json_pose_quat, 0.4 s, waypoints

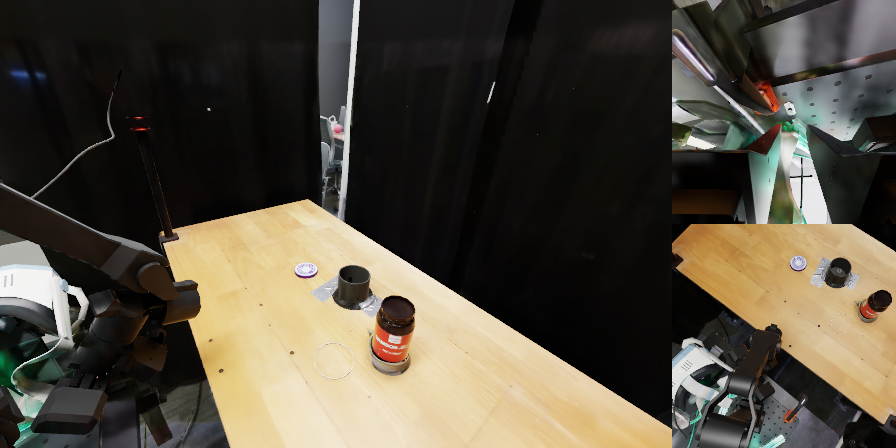R 61 99 41, -57 12 -82, -24 -97 2, 23. Camera 248 -321 485, 49 74 -46, 85 -53 4
{"arm": {"position": [0.061, 0.099, 0.041], "rotation": [0.025, -0.945, 0.118, 0.303], "gripper": 0.023}}

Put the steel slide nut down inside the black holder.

{"arm": {"position": [0.045, 0.098, 0.018], "rotation": [0.017, -0.949, 0.101, 0.299]}}
